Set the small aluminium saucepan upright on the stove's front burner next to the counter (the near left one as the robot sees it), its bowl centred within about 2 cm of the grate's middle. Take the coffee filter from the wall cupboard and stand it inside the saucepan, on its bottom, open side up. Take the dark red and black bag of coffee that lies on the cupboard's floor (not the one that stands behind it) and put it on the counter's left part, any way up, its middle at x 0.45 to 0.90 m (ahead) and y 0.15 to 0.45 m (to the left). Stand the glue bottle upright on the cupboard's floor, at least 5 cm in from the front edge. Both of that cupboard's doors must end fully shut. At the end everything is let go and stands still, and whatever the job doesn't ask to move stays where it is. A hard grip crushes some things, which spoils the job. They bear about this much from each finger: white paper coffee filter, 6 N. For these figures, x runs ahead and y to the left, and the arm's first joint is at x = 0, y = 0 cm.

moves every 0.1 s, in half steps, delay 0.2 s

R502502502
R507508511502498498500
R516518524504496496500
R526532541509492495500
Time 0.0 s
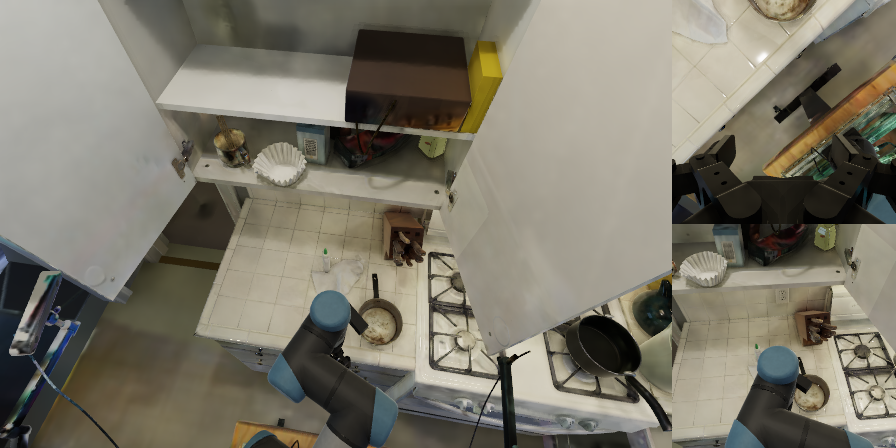C557 R497722294496600496563499422085

R536546558511488493500
R545560573513484489500
R553572586517482488500
R558584597520478486500
R564592603522476482500
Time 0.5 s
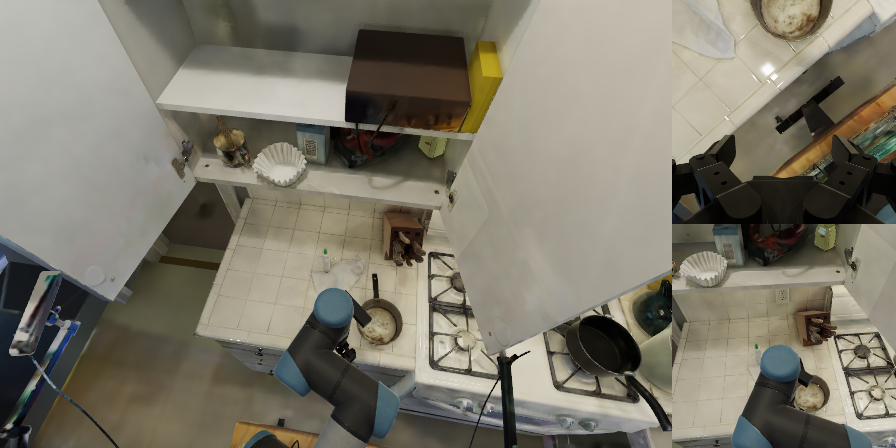C557 R501726300499600501567501425085

R565600607524474480500
R565606607524472478500
R563610605525470476500
R560612601525470474500
R554612594525468472500
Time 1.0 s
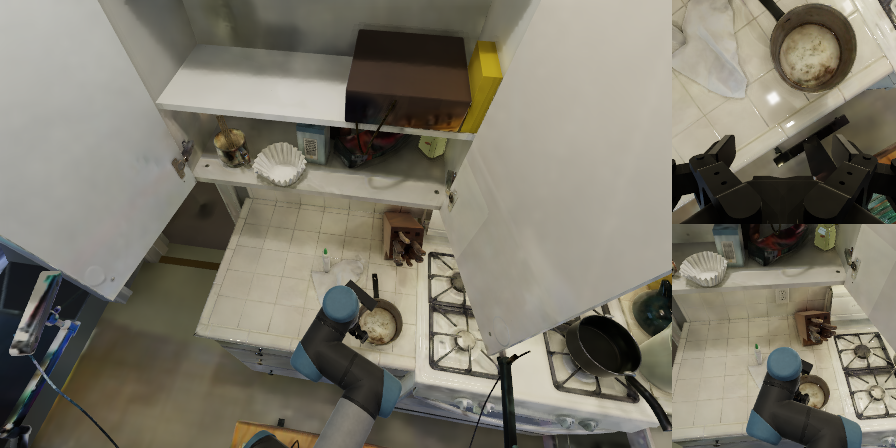C557 R511739316507599513575503434085

R547612585527468471500
R542608575525468470500
R536602564525470468500
R529596553525470468500
R522588542523472468500
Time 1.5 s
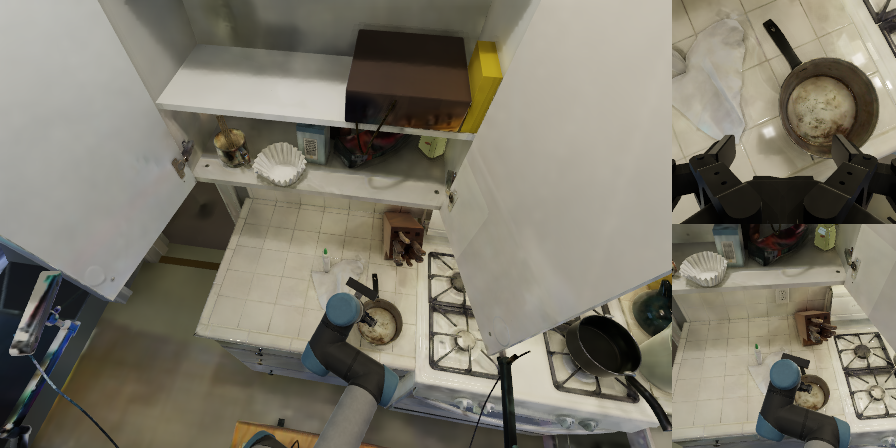C557 R520755331518594529585500448085

R515580532521474468500
R510572523519476470500
R505562515519478472500
R501554506517480474500
R498546502515482475500
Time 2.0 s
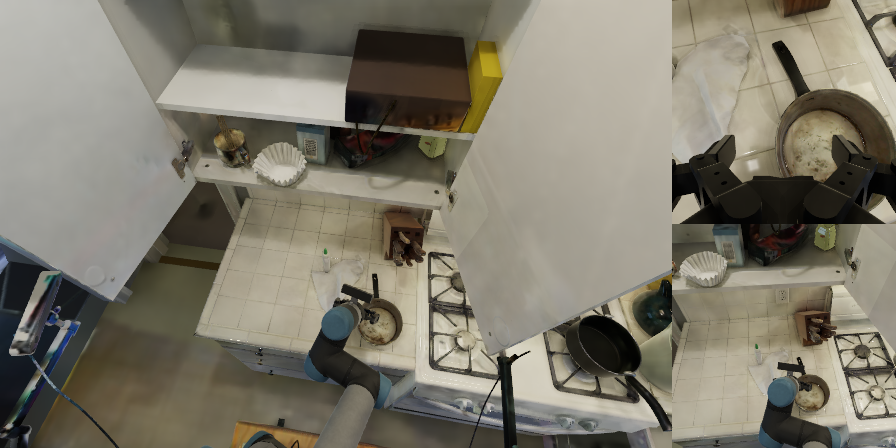C557 R523767338528585544591491460085

R494538497512484477500
R492530495510486481500
R493524493508490485500
R495518493505492488500
R495514493503496494500
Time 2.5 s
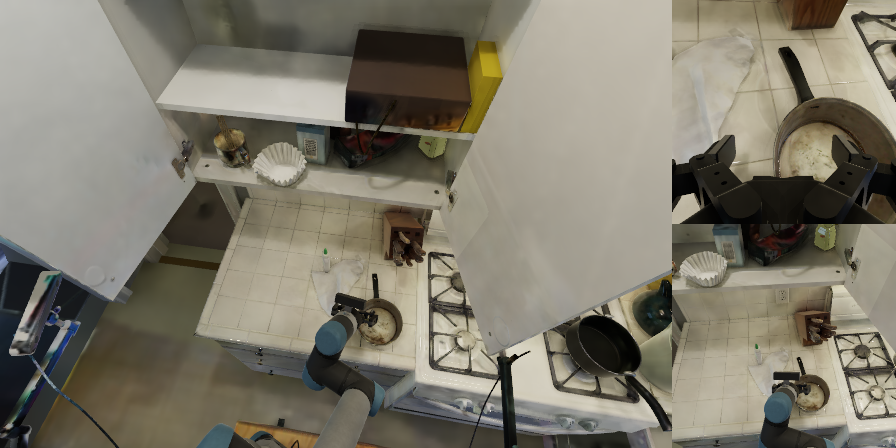C557 R524773339534577553593482467085

R496510496
R496508496
R496508496
R496508496
R496506498
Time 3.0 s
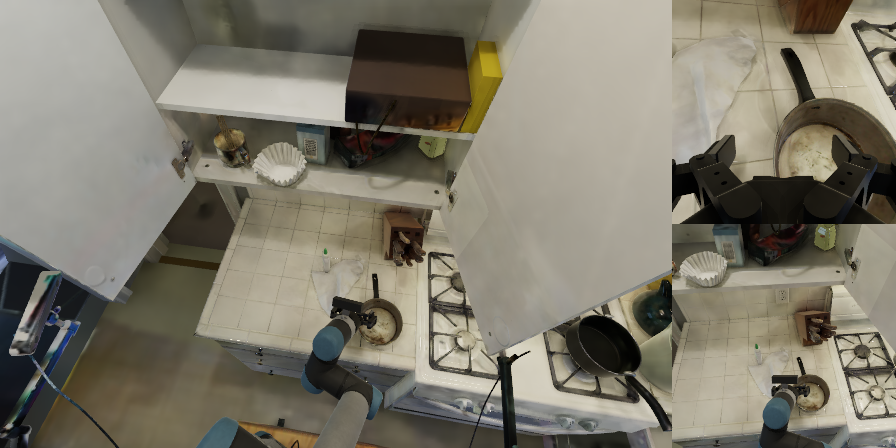C557 R523774338536575556593479469085

R498504498
hold
hold
hold
hold
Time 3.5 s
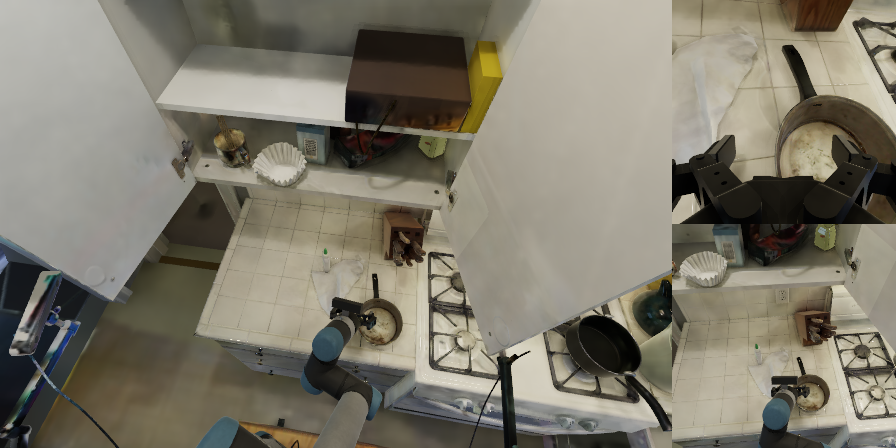C557 R523775338535575556593479469085

R500512500500500500460
R500524500500500500460
R500534500500500498460
R500542500
R500546500500500498469
R500548500500500500484
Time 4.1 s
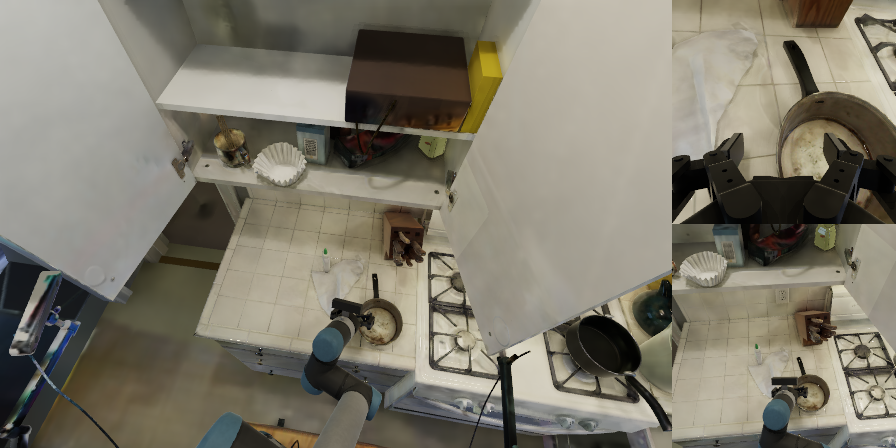C557 R523777338535575555593479469063

R500548500500500500495
R500548500500500500495
R500540500
R500528500502500500460
R500516500502500500460
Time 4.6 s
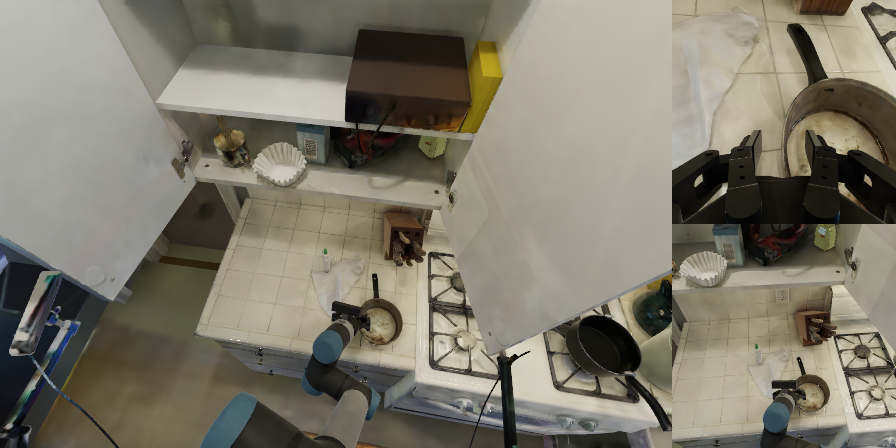C557 R523785338536575555593479469040

R500508500502500500460
hold
R500502500500500500475
R500500500500500500489
R500500500500500500494
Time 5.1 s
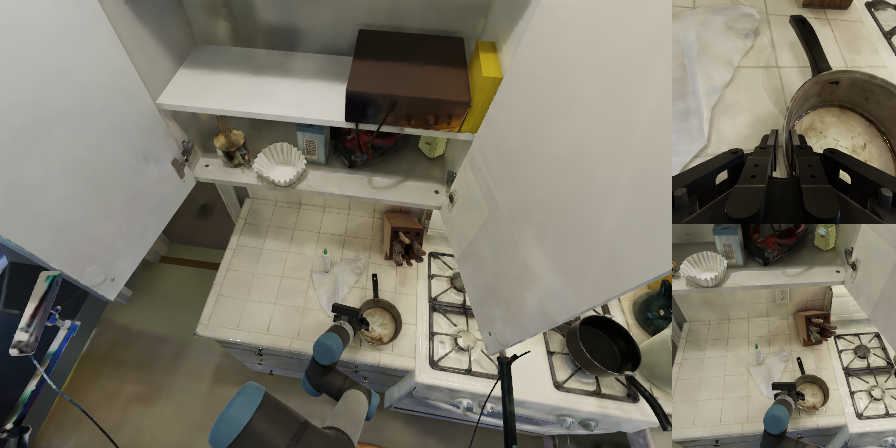C557 R523787338536575556593479469008

R500500500500500500494
R500500500500500500494
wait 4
R500488500
R500476500
R500466500
R502454500
R502458502
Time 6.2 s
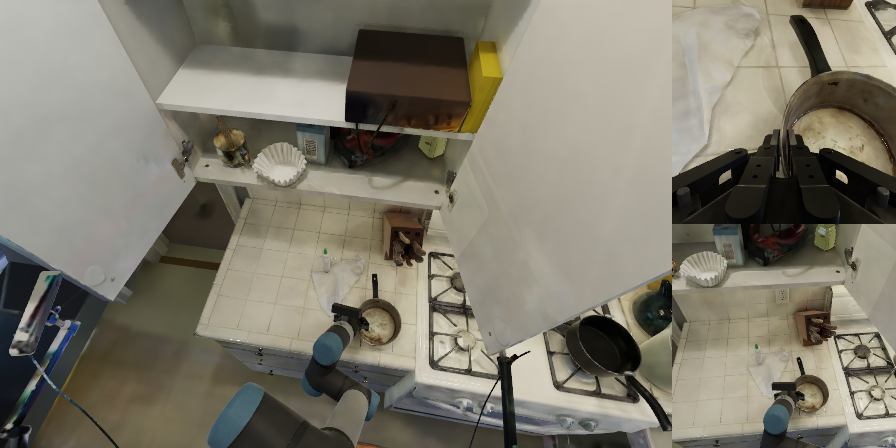C557 R522787337535575555593479469006

R502454502
R502450502
R504446504
R504442504
R504452504
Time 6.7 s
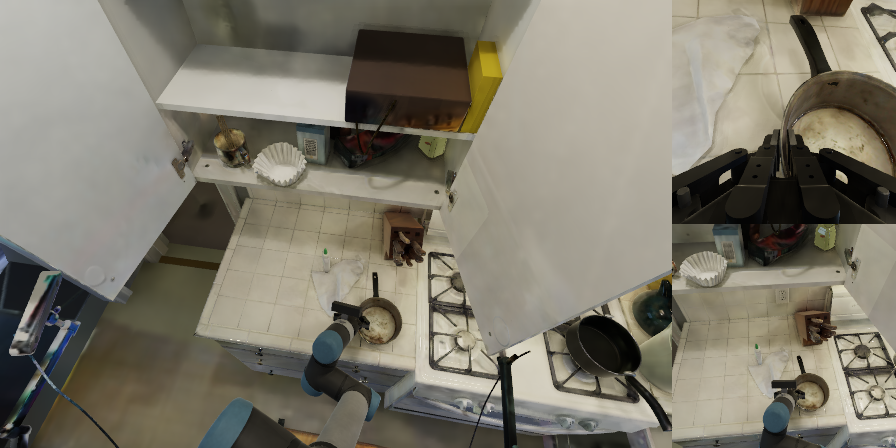C557 R522782337535576555593479469006

R504462504
R502474504
R502480504
R502484504
R502486504
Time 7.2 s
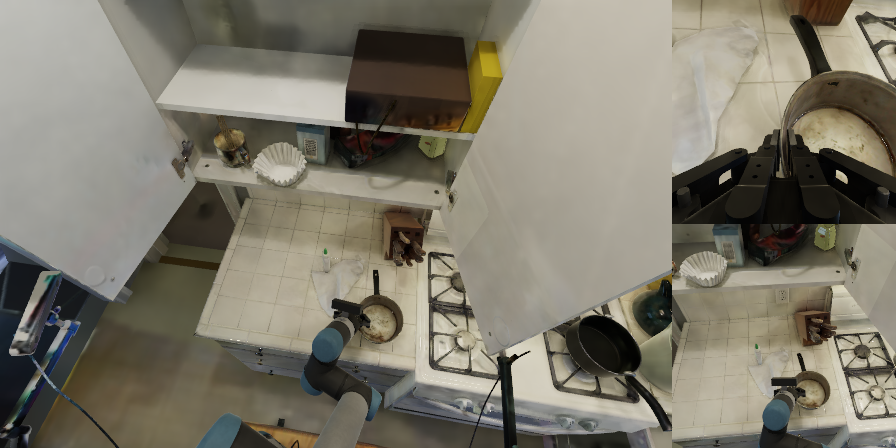C557 R522777337535576555593479469006

R502488502
R502492502
R500496502
R500498500
hold
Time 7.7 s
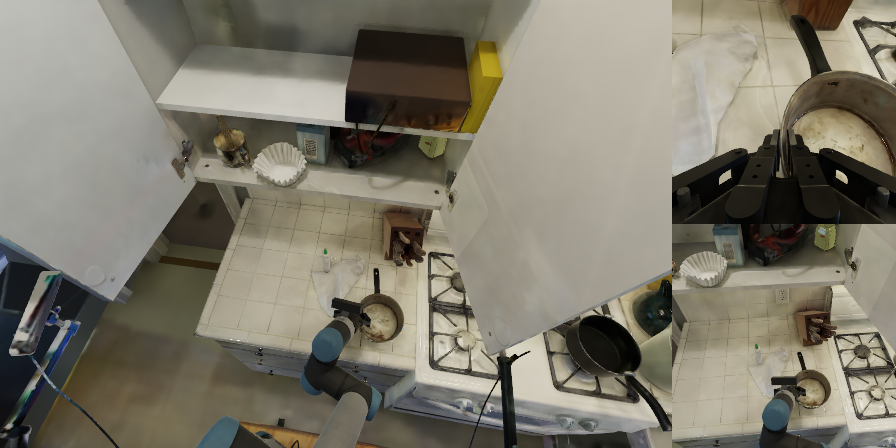C557 R523775337536575556593479469006

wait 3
R556502504500510500494
R683504503498532500494
R811508484498554500494
R785508484498548500494
R721510479498538500494
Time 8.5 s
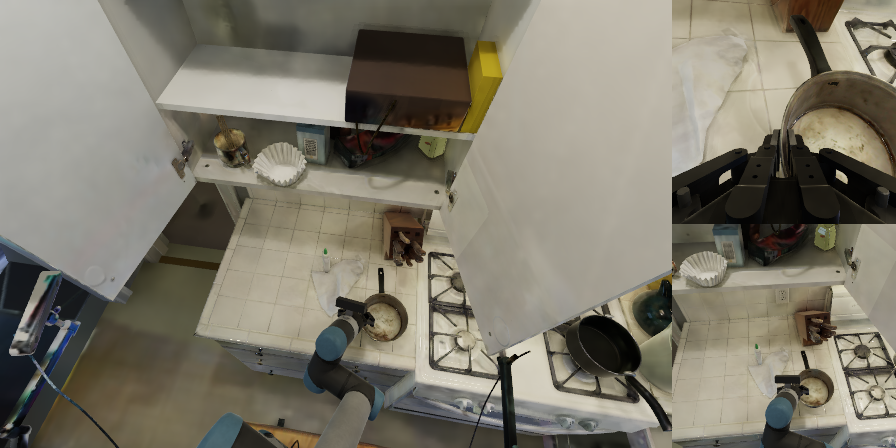C557 R530775338538575554591479465006

R694512468498532500494
R627510475498522502494
R588510481498516502494
R552508487498510502494
R527508493
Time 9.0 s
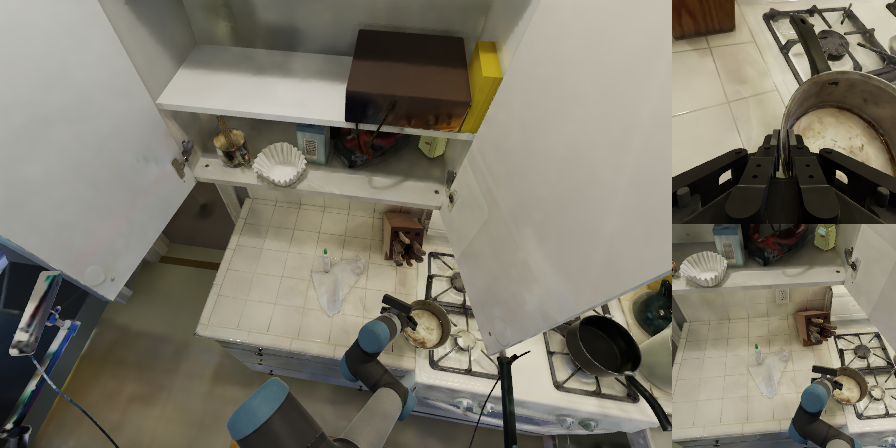C557 R564775335549575545582478447006

R513508495
R506508497
R504506498
R502504500
hold
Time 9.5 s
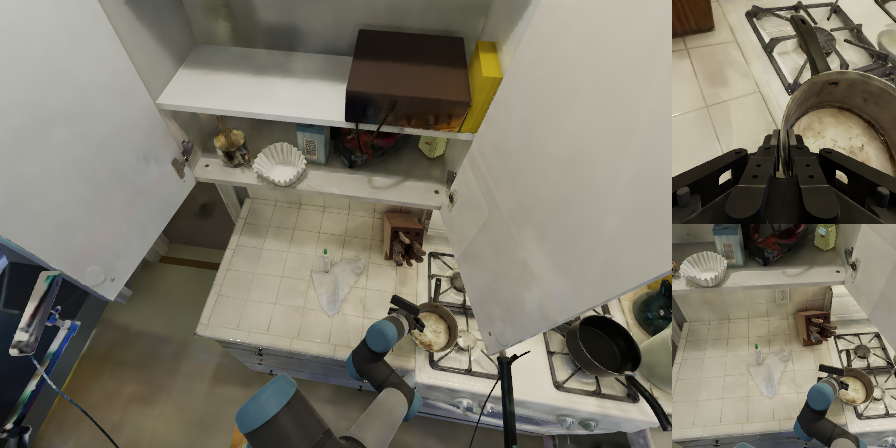C557 R569776334550575543580478445006

hold
R544498503502504500494
R643498499502516500494
R742500489502528500494
R723500487502526500494
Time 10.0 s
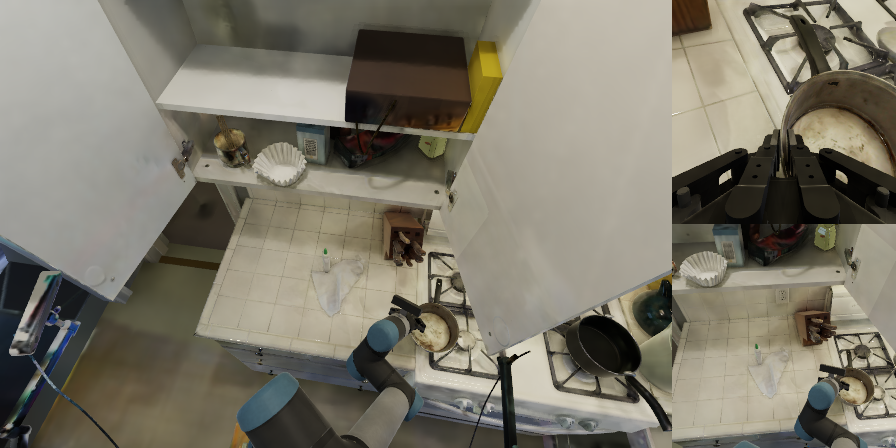C557 R571776334550576542580478444006

R717502479502526500494
R649502481502518500494
R594502486500512500494
R551500491
R524500497
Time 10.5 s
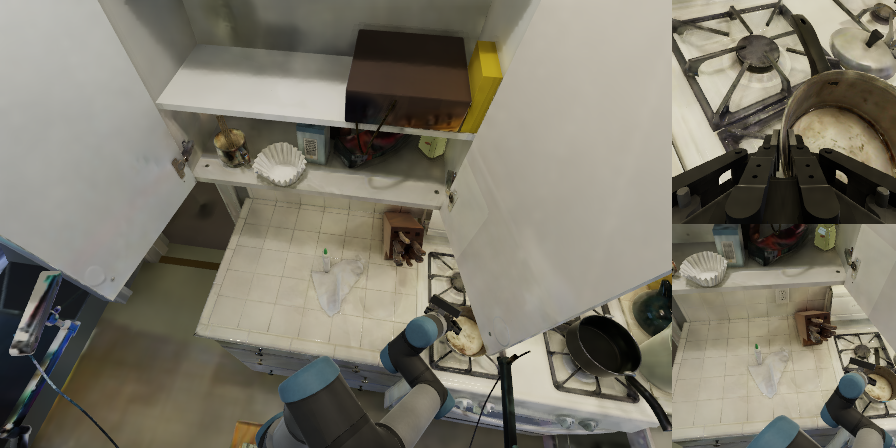C557 R601776332555575536572479434006

R510500499
R504498500
hold
hold
hold
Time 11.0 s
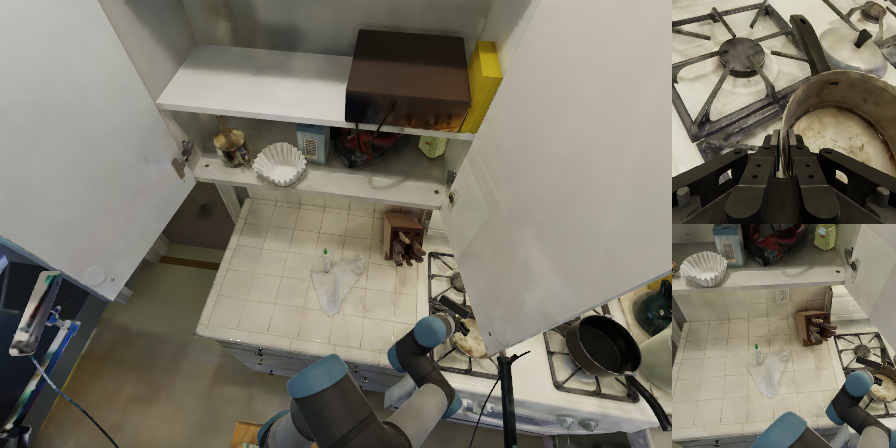C557 R606777332556575535571479433006

R498512500
R498524500
R498536500
R498536500
R498532500
R498526500
R498518500
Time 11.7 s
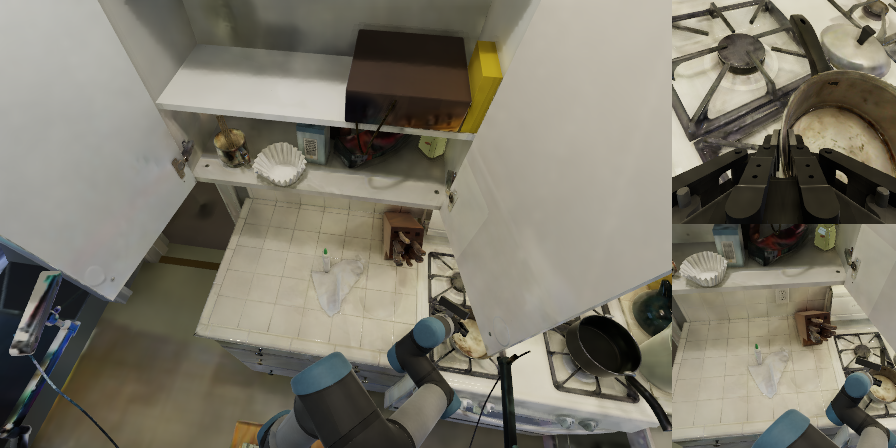C557 R606779332556575535571479433006

R498514500
R498510500500498500530
R498506500500498500530
R498504500500498500530
R496504500500500500530
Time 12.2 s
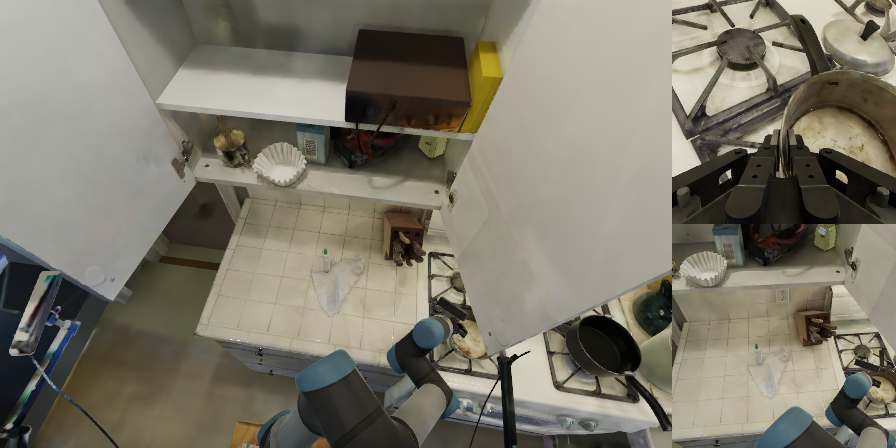C557 R606782332556575535571479433006

R496504500500500500518
R496504500
R498504500
hold
hold
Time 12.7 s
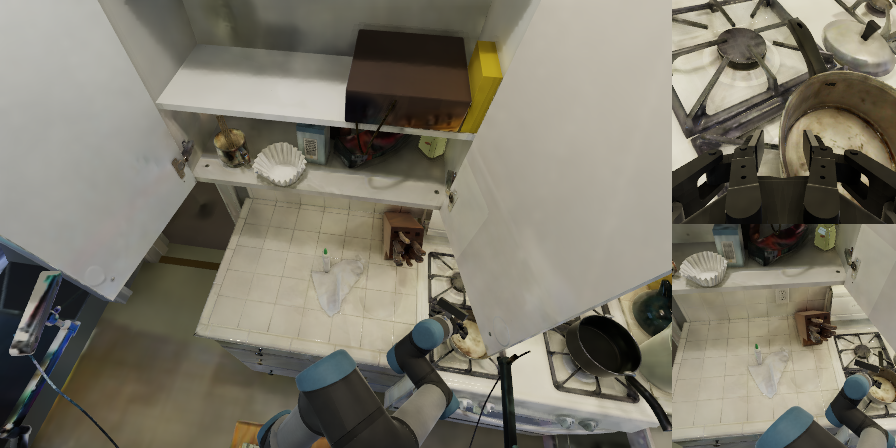C557 R606782332556575535571479433036

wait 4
R498486498
R496474496
R495464493
R495454493
R493448493
R493446491
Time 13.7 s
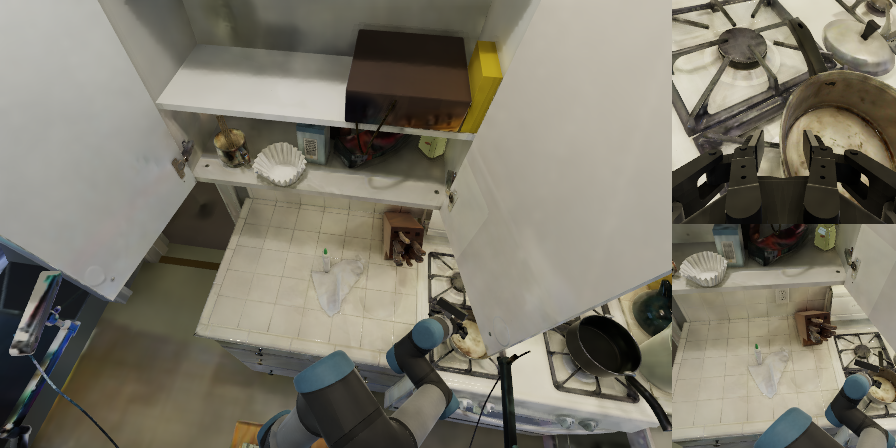C557 R605781331555575535571479433036

R493444491
R495444491
R497456494
R498468496
R500478496
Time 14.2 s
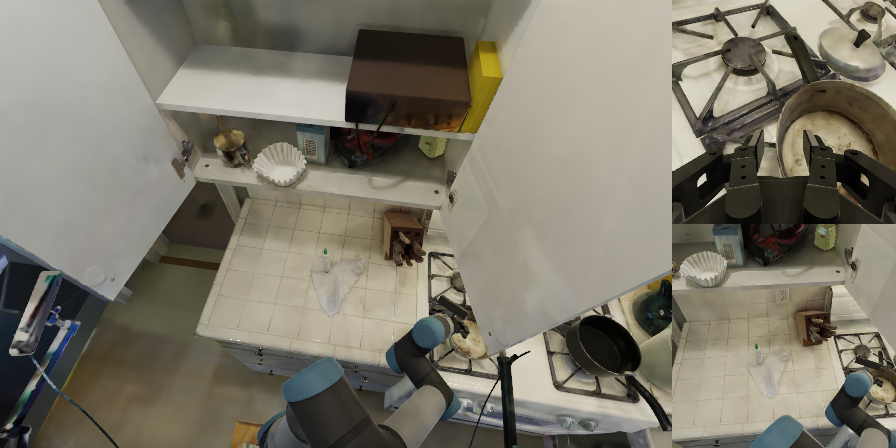C557 R604774330555576535571479433036

R502484498
R502486498
R504488498
R502490498
R502492500
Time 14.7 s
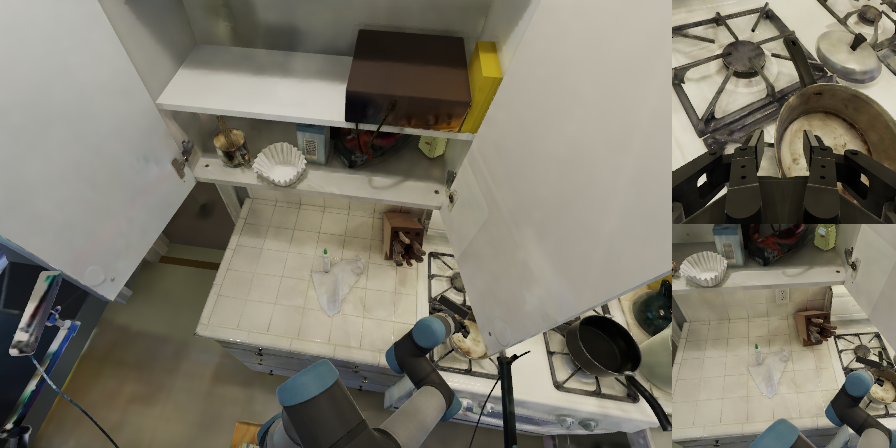C557 R604772330555576535571479433036

R502496500
hold
hold
hold
hold
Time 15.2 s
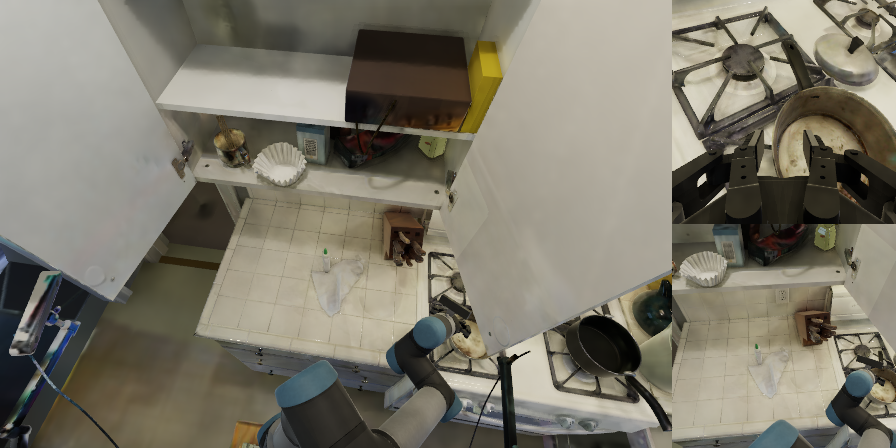C557 R604771330556575535571479433036

R489490507498496498500
R461454526493484493500
R414400553486466484500
R353336575475444473500
R368354567478450476500
R318310569471436467500
R358356549479452474500
R304312544473438465500
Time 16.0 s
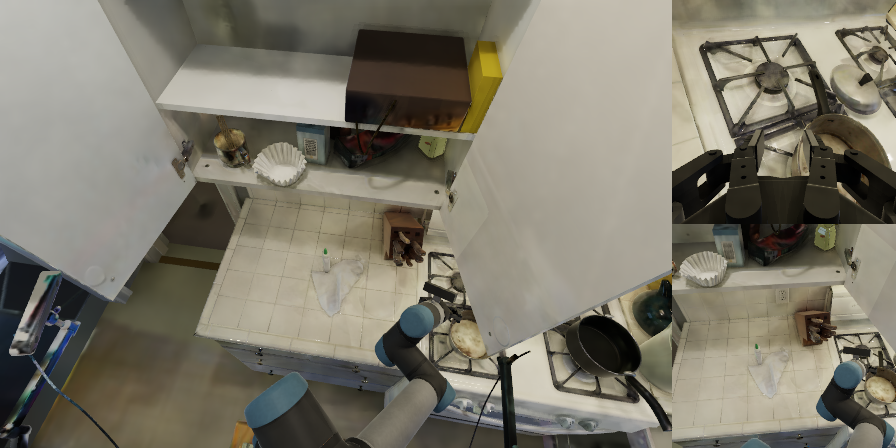C557 R591756337555573539580468449036

R346356528479452472500
R289312516474436461500
R334356507479450470500
R282318485474436461500
R331362482481450470500
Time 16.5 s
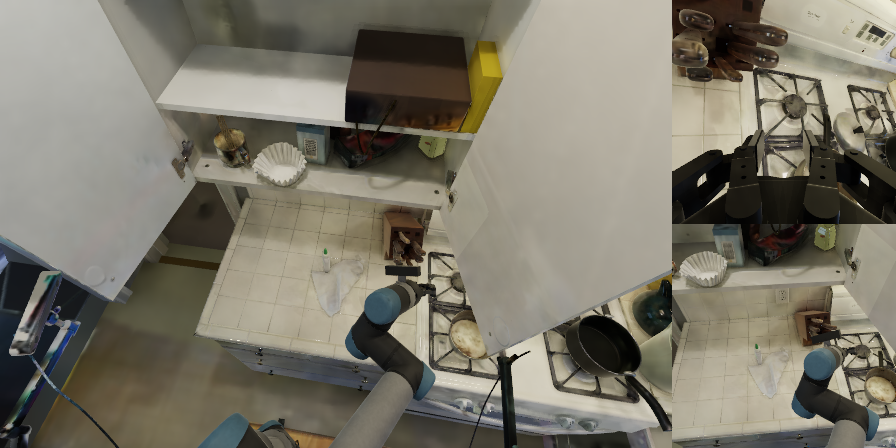C557 R566730344554570547583450478036

R291334458476440461500
R341376461483454470500
R314358436480446462500
R306354415480442460500
R345386427483454468500
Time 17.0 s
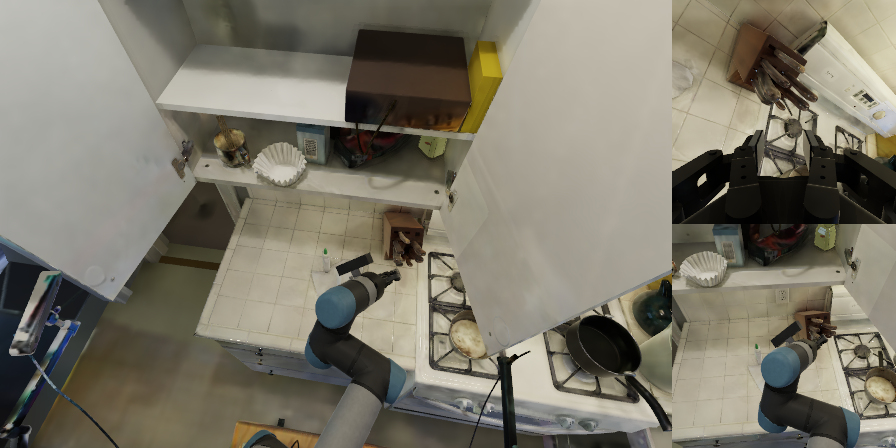C557 R537707341552566554575434508036

R355394421485456468500
R390422434488466477500
R425446452492476483500
R453468469495486489500
R476484483497492494500
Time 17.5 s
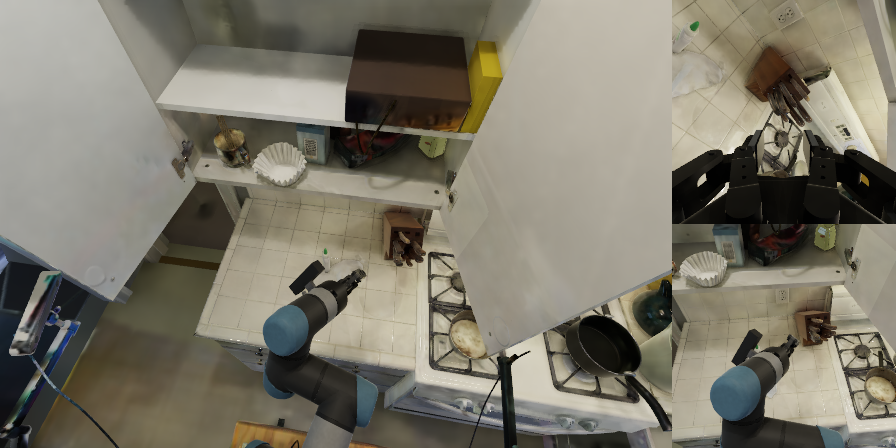C557 R514690330549562561558425530036

R489492491
R494496495
R496498498
hold
hold
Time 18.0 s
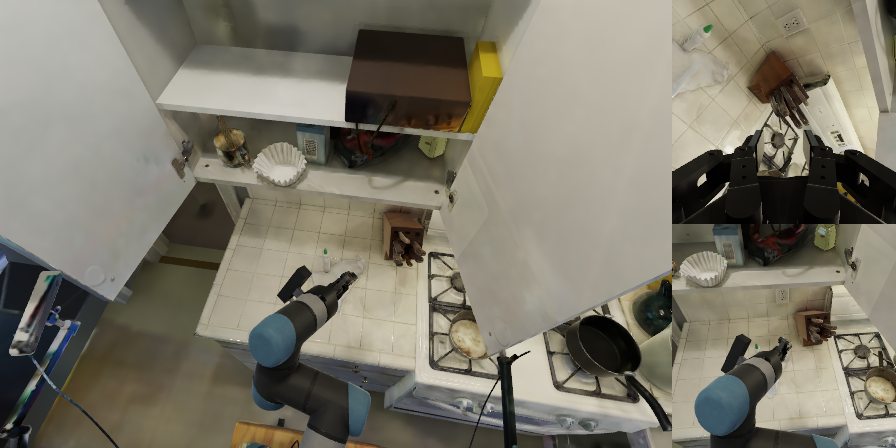C557 R510687327548562563554423534036

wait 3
R499496508
R491484525498496500500
R481464550496490500500
R465442583492484501500
R448422615488476501500
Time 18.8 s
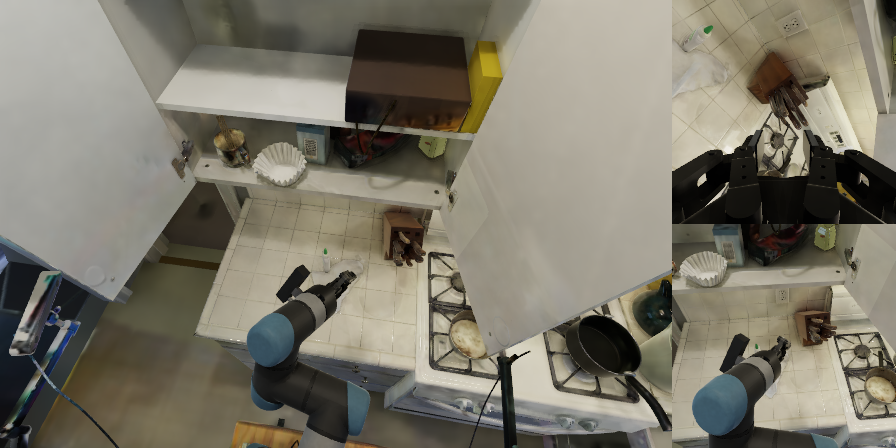C557 R509686328548562563554423535036

R428408645484470498500
R406402669482466498500
R384402685480462498500
R361410693478460496500
R343422693478458496500
